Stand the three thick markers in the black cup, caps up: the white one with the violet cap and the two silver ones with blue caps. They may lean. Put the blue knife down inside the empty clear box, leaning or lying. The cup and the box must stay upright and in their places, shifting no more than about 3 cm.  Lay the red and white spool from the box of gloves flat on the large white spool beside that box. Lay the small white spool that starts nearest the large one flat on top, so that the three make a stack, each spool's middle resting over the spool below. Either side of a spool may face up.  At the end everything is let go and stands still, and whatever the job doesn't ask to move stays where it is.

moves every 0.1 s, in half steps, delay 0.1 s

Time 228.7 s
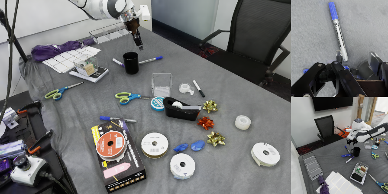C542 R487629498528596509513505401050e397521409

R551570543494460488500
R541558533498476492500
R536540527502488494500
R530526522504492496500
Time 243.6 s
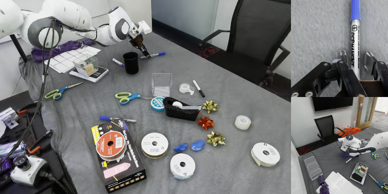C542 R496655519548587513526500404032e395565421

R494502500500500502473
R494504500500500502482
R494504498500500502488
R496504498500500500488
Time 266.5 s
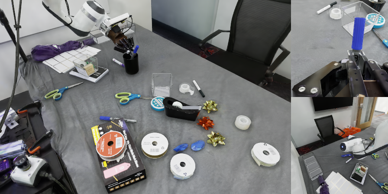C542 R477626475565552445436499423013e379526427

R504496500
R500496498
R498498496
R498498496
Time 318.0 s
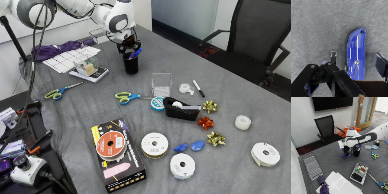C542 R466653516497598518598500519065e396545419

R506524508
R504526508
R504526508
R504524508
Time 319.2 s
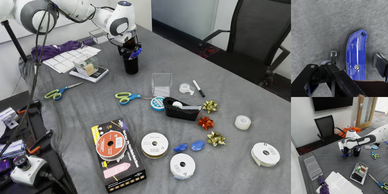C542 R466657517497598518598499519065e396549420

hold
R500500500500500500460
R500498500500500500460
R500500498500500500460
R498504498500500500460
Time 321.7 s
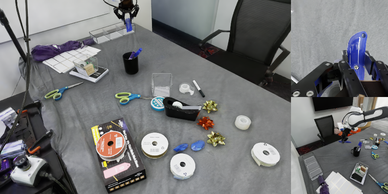C542 R469601522496594535599499517032e393518411

R558432347538502509490
R558444349538500509490
R558452355538500507490
R562456359540500507490
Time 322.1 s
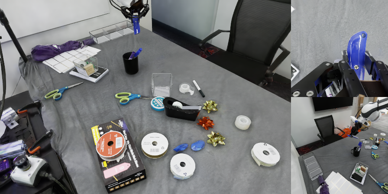C542 R481592498491585552599502515032e396505393

R566462365540502507490
R568464367542500507490
R568474369544500509490
R572480371546498509490
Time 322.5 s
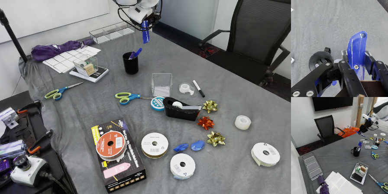C542 R493590475490573567599502512032e400502379

R570512389546498509490
R567546409546498509490
R555576447540496509490
R546592479536496507490
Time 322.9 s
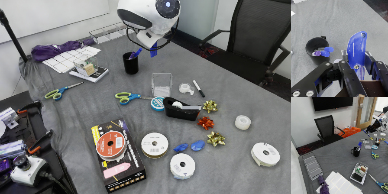C542 R501595453488559580599504512032e406506367

R538578501528496504490
R536560511522496502490
R534528511516498500490
R534506509514498498490
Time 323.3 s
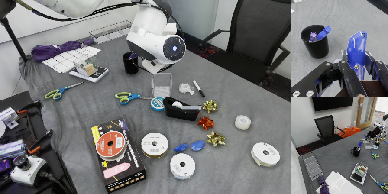C542 R503612449486551585599507513032e413517363

R532486509512498498490
R530476508512498498490
R526472508510498498490
R524472508510498498490
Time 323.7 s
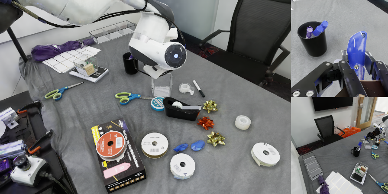C542 R504615449486550585599506513032e415520363

R522474508510498500490
R522474508510498500490
R522478506508498500490
R520484502
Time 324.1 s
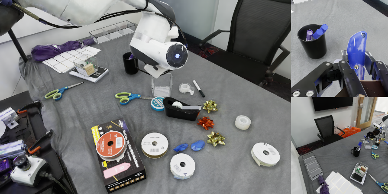C542 R505613450485548587599506514032e415521363

R514490500
R506496500
hold
R496502502
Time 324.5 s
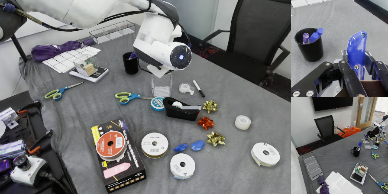C542 R507611450486545588599504514032e416523362

R496502500
R496502498
hold
hold
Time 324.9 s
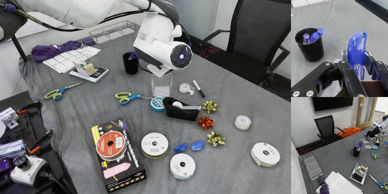C542 R507612450485546588599505514032e416524362

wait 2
R500504498500500498490
R500510496500500496490
R502524492500498494490
R504538488502498490490
R506558482502498490490
R510572476502498490490
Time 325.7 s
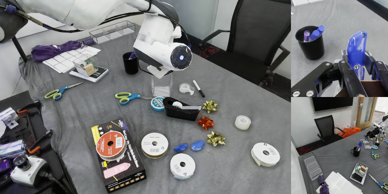C542 R507613450485546587599505515032e416524362

R512580474502500492490
R516584474502500492490
R516578476502500494490
R516572478502500494490
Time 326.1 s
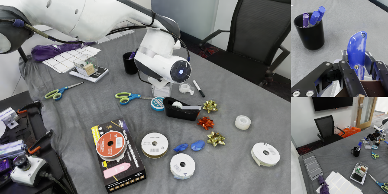C542 R506624446484546587599504516032e419530361

R514556482502500494490
R512544486502500494490
R510532488502500494490
R510524490500500494490
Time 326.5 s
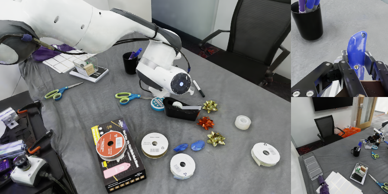C542 R507632444485546587599504515032e420536360

R508516494500500494490
R508512496500500494490
R506508496500498494490
R506508496500498494490
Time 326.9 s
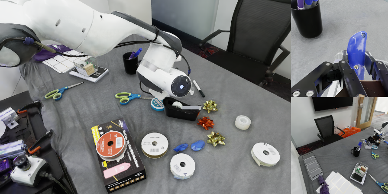C542 R507634443485546587599504515032e421537360

R506508498500498494490
R506508498502500494490
R504508498
R504508498
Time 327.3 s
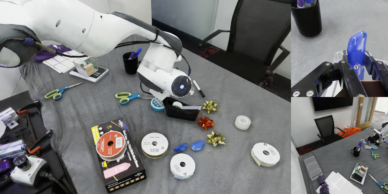C542 R508634443485546587599502516032e421537360

R504504500
R504500500
R504496502
R504496502
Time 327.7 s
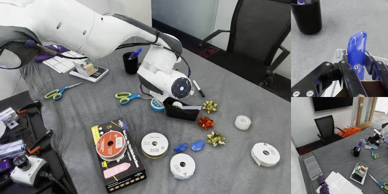C542 R508635442485546587599501516032e421538360

R502496502
hold
hold
hold
hold
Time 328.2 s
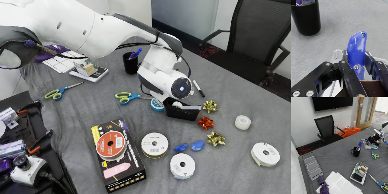C542 R508635443486546588599501515032e421538360

hold
hold
R496500500498500500518
R496500500498500500518
R496500500500498500518
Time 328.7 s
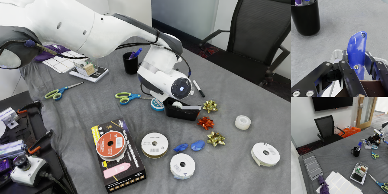C542 R509635443487546588599500515035e421538360

R496500500500498500511
R496492496
R498484490
R498464476
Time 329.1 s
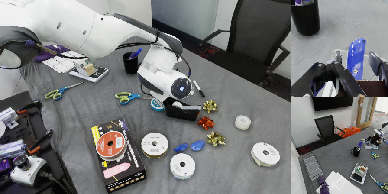C542 R509635443487546588599500515050e421538360

R501444462
R489436430492492492500
R476434400484484486500
R454452367472472476508
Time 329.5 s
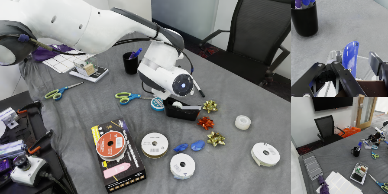C542 R511629438488547587599497515050e420534359

R438470347465462467508
R427484337461454465511
R421492335461450465505
R417496333461448467508
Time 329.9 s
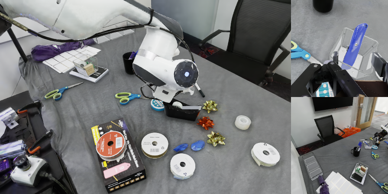C542 R507625418486563577593483531061e415521355

R417496333462446471505
R419494331462444473508
R421492331464442477505
R421492333466440479508
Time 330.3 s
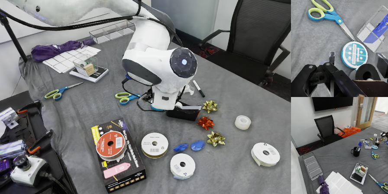C542 R499626394481579559579476557070e409511352

R423492333466440483505
R425492335466438485508
R427492337466436487505
R431492345468436491508
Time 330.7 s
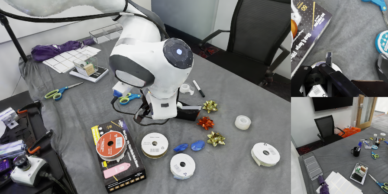C542 R490626369476589538556480581079e404504351

R436494351468436493505
R444504373472444498506
R450514393476452500500
R461528429482466500500
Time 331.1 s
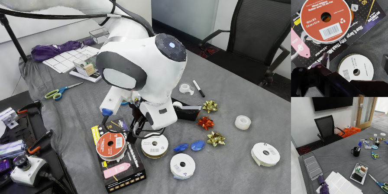C542 R482626348471594518529491595087e400500350

R471538458488478500500
R480536478490486498500
R486532486492490498500
R494520488492492500500
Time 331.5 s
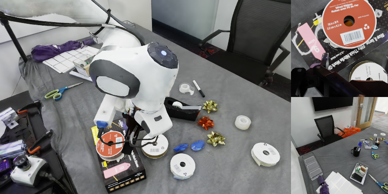C542 R477631343470595511520495598088e400499350

R500512486494494500500
R504504486494494500500
R506504484494496500500
R506504486494496500500
R506504486494496500500
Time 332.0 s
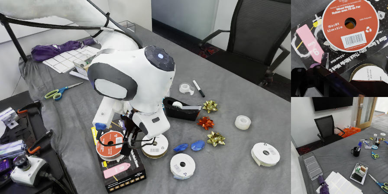C542 R476633343470595511519495598088e400499350

R506504488494496500500
R506504492
R506502496
R506502498
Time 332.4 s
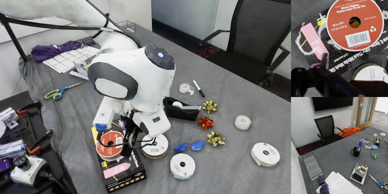C542 R476633342470595508517497599088e400499351

R504502498
R506502498
R504502500
R504502500
hold
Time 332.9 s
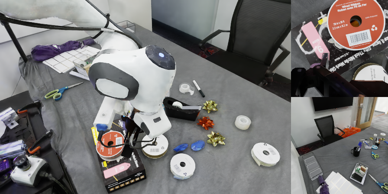C542 R476633341470595507517498599088e400500351

hold
hold
hold
hold
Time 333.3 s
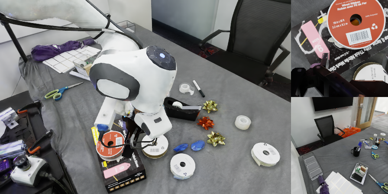C542 R477633341470595507517498598088e401500351

R496502504502498500500
R496506504502494500500
R494520508504490500500
R492532510506486498500
R488536510506486498500
R482536510506488498500
R474526508504490498500
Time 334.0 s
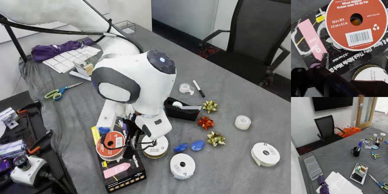C542 R476637342469595507514497599088e402501351

R470516508504492498500
R468508507504494498500
R466502507504496496500
R464498507504496496500
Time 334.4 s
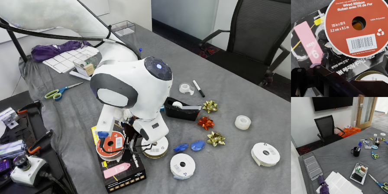C542 R474641343469595507512497599088e402502351

R460494507504496496500
R458490507504496496500
R458486507504496496500
R458486505504496496500
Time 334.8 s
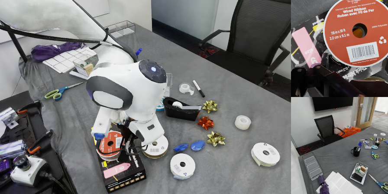C542 R471642343469595507512497599088e402501351

R458486505504496496500
R456486505504496496500
R456488505504496498500
R456488505
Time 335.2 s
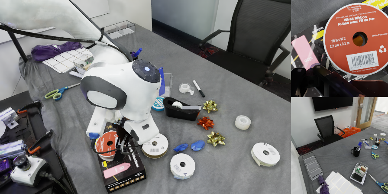C542 R468642344469595507512497599088e400499351

R456488505504496496500
R456488505504496496493
R454488505504496496493
R454482505504496496494
